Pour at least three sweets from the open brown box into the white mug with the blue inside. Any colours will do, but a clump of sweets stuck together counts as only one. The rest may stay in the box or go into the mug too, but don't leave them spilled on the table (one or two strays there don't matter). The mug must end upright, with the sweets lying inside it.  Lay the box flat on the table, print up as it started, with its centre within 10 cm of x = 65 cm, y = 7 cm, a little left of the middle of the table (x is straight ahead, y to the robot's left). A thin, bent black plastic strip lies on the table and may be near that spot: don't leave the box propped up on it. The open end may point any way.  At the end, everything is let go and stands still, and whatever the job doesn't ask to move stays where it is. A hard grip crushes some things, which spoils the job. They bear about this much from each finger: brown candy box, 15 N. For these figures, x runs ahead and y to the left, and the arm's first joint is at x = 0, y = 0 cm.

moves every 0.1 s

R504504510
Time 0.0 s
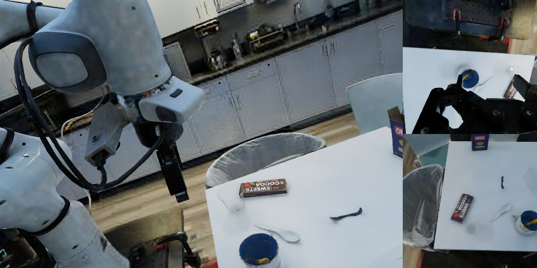C522 R467569361486597520483478596088e363467365

R507507520499501500500
R512512533499502499500
R517516543498503499500
R517517543498504499500
R517518544498504499500
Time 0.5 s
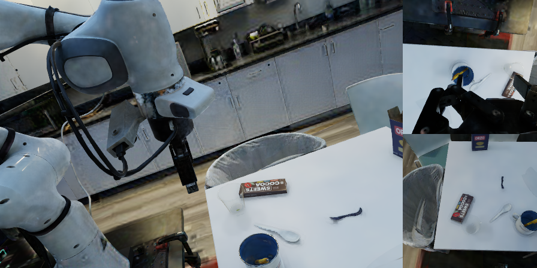C522 R471573372487598518485480597088e367466366

R517519543499505499500
R518520545499505499500
R518521545498506499500
R518522546498506500500
R518522546498506500500
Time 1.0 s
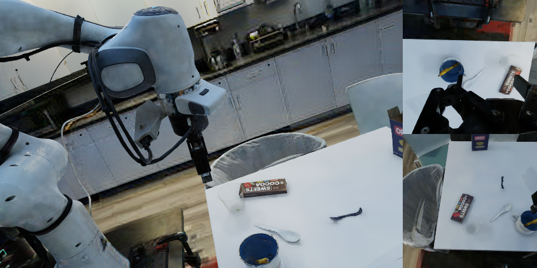C522 R477580387489598516490483598088e375464367

R513516533498504500500
R514516532498505499500
R517516535498505499500
R519518541499506499500
R520522545498506499500
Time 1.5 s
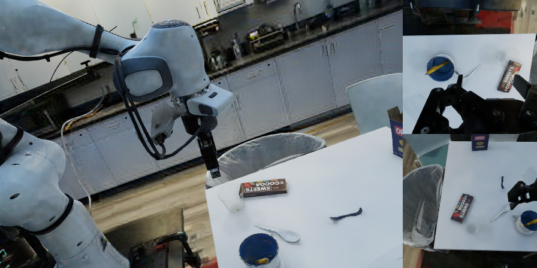C522 R481587399492599514494486599088e384462371

R521524546498506499500
R521526546498507500500
R521527546498507500500
R521527546498507500500
R521528546497507500500
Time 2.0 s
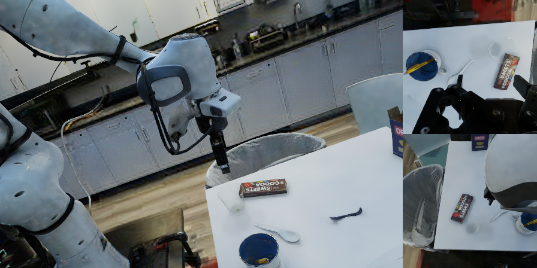C522 R486596414494599511501489599088e398463377

R521529546497507499500
R521530545497507499500
R521531543497507499500
R521533541496507499500
R521534540496507499500
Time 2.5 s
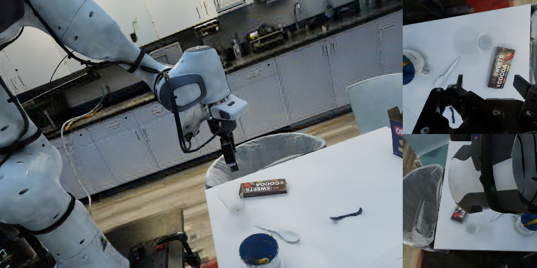C522 R492606429496600508509493599088e412466385

R521535540496507499500
R520537540496507499500
R519538539497507499500
R519539538497507498500
R519541535496506498500
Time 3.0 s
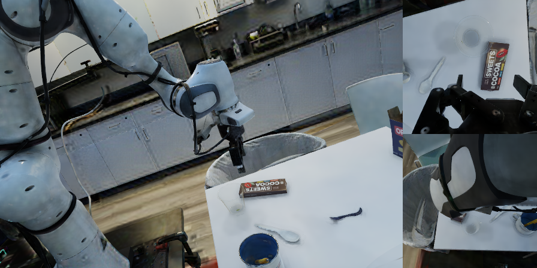C522 R496619442498600504517496598088e425473394

R518543532496506498500
R518542528496506498500
R516533521497505499500
R514530515497504499500
R513526510498502498500
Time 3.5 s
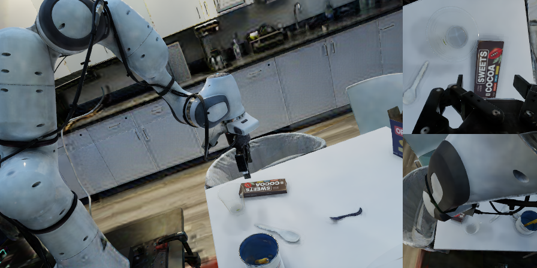C522 R499631450498600502522499597088e434482402

R511524507498502498500
R509521506
R508518505
R508515505
R507513504
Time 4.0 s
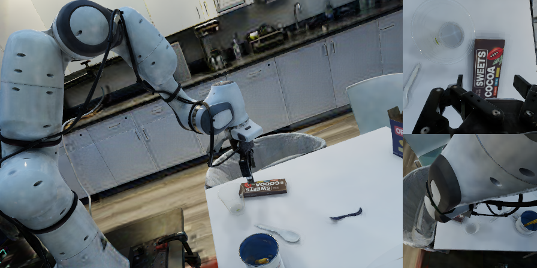C522 R501638452498600501524499597088e438487406

R507512504
R506512504
R506511504
R506508503
R506506502
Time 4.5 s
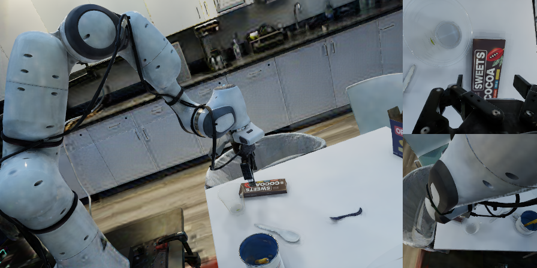C522 R501641453498600501524499597088e440489407

R506503501
R505502501
R505502501
R504502501
R503502501
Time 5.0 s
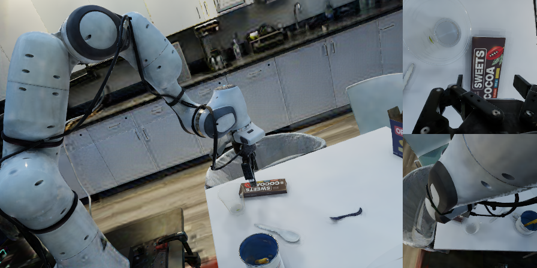C522 R502642453499600500524500597088e440490408

R502501500
hold
hold
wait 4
R500503501
R500506501
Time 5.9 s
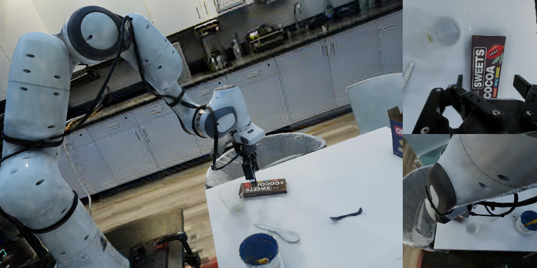C522 R503642453500600500524500597088e440490409

R500509501
R501510502
R501511502
R501511502
R501511502500501500500
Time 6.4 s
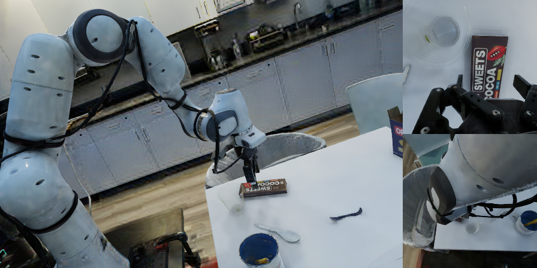C522 R503645453500600500524500597088e442492410

R501510502
R501510502
R501510502
R501510501
R501510501
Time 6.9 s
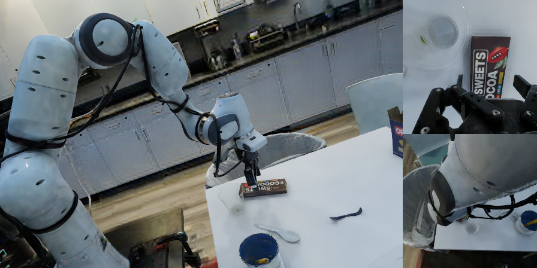C522 R503649453500600500525500597088e443495411

R501510501
R501510501
R501511501
R501510501
R501508501
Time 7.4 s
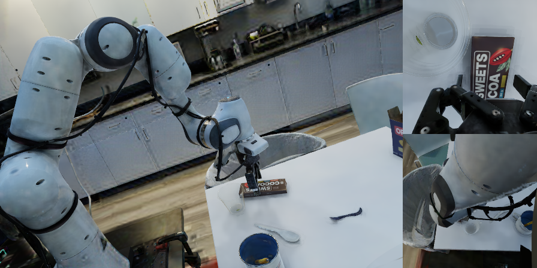C522 R503652453500600500525500597088e444497412

R501505501
R501502501
hold
R500500501500500500476
R500500501500500500476
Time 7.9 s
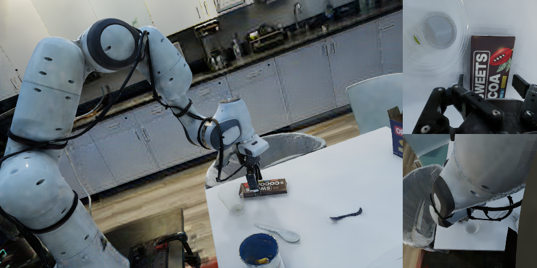C522 R503653454500600500524500597080e445498412

R500500500500500500479
R500500500500500500489
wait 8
R500504500
R500507500
R500508500
R500511500
R500514500
R500516500
R499519500
R500500500
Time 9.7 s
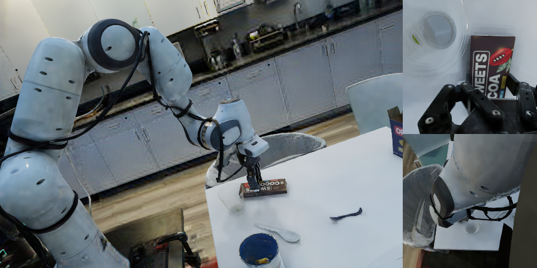C522 R503653454500600500524500597064e445498412

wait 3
R501491502
R502482504
R503465507
R502449509
R497431505
R493420500
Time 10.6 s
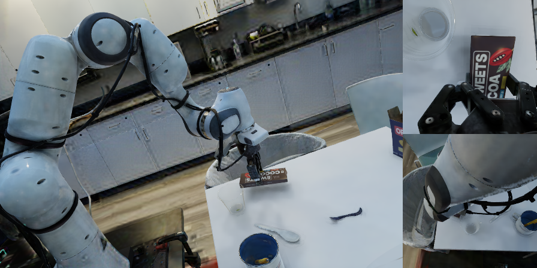C522 R507642457502600501524499597064e441492410

R484419483
R475423467499502502500
R468440453499505503500
R463455447499507503500
R462466446499509503500
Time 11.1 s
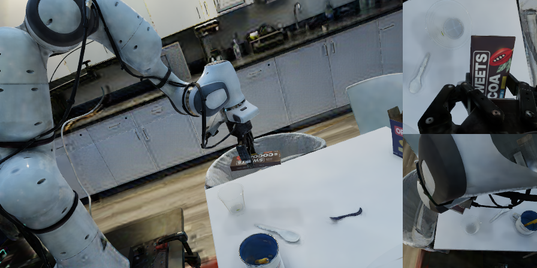C522 R503621449502600500529499596064e429478401

R462475446500511503500
R463480446500512503500
R464482447501513503500
R466485448501513503500
R467487449502513503500
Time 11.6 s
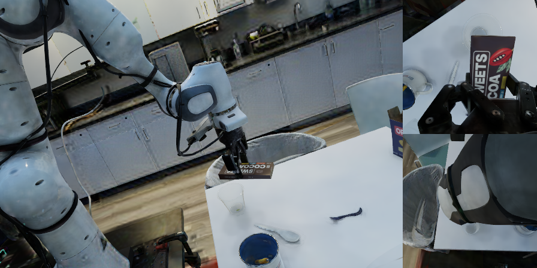C522 R494617431498600499543501590064e420471392

R467489450503513503500
R474490464503509501500
R475492464503508501500
R474494463503508501500
R473496458503510502500
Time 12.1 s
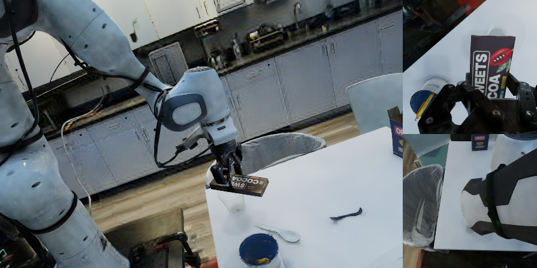C522 R486617417495600501555502583064e415467386

R478495466503507501500
R478496465504506501500
R477497464504506501500
R475498461504506502500
R479497467503504501500
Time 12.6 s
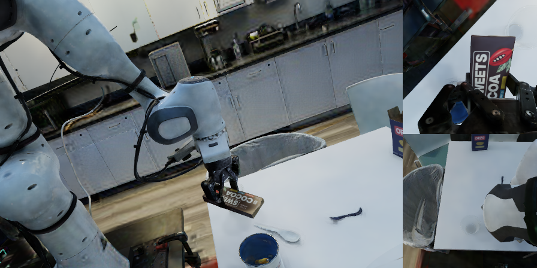C522 R480619404492600504564502576064e411465381

R481497471503503500500
R483497476503502500500
R483498479503502500500
R485498481503501500500
R487498483503501499500
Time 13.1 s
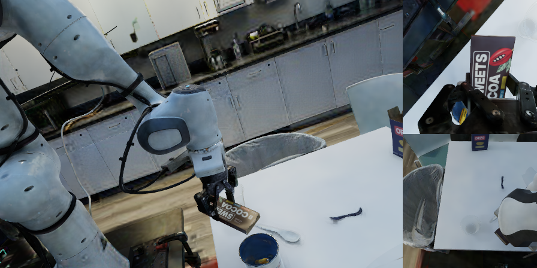C522 R475620396490599505568503573064e410465379

R489497486503500499500
R490496487
R490496489503500499500
R491496489
R491496489
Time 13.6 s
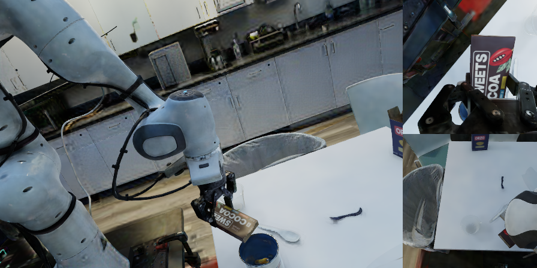C522 R474621392490599507570502571064e409465378

R492495491
R493495494
R494494497
R495494498
R495494498
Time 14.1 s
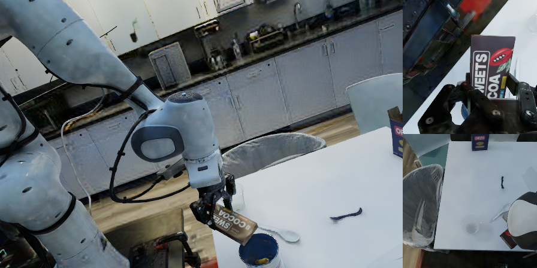C522 R473621391490599507570502571064e409464377

R495494498
R495494498
R496495499
R498497500
R499499502
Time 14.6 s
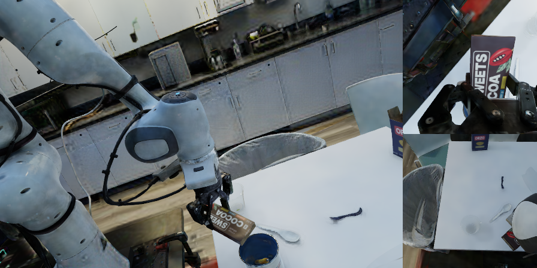C522 R472619390492599509569500572064e406464375

R500501502
R500502501
R501502500
R501502499
R501502499
R501502500
R501502500
R501502500
R501502500
R501502500
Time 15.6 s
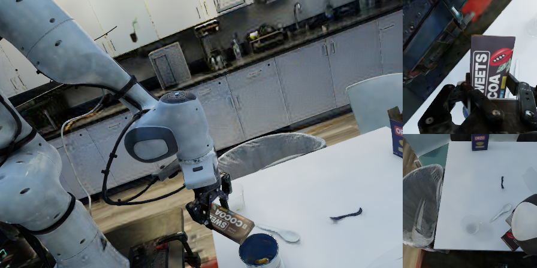C522 R471620390491599509569500572064e405464375

R502501500
R502500500
R502500501
R502500501
hold
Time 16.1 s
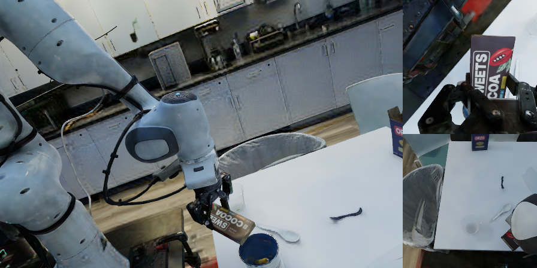C522 R472620390491599509569500572064e406464376

hold
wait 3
R501497500505501506500
R502495499510501511500
R504493497515500517500
R507492492518499519500
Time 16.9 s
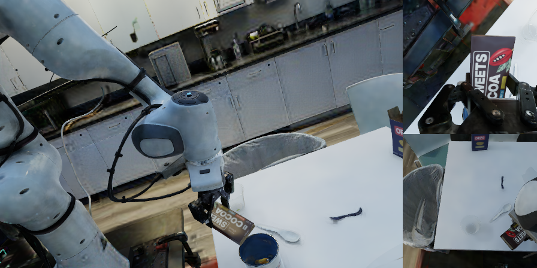C522 R472619391482597518571500571064e409465376

R509491489519499520500
R510491487520498521500
R511490488520498521500
R512489488520498521500
R513489487519498521500
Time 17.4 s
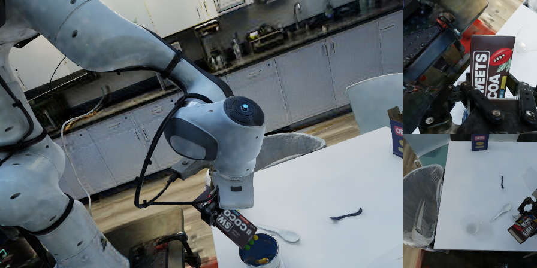C522 R474614388460583540571500571064e422469375

R513488486519498520500
R510492489514498515500
R507496491509499509500
R503498495505499505500
R499497498503499503500
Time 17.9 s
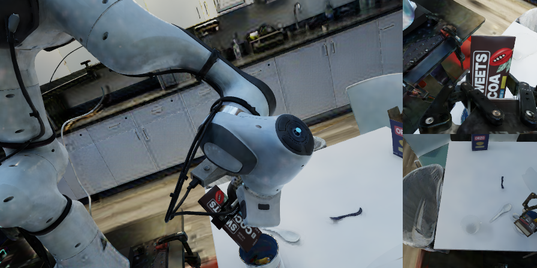C522 R478613386450571549571501571064e434475375

R498494498502499502500
R497493498
R498495497
R498497496
R498498497
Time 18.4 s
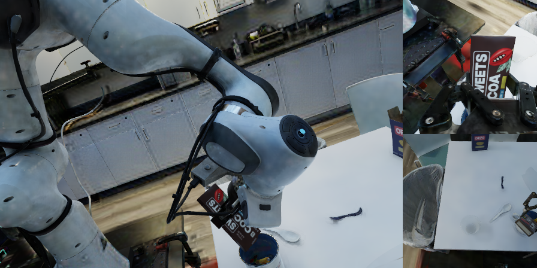C522 R478612386449569551570500571064e434476374

R498499498
hold
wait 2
R496502503495499496500
R494504505491499491500
R491507507486499486500
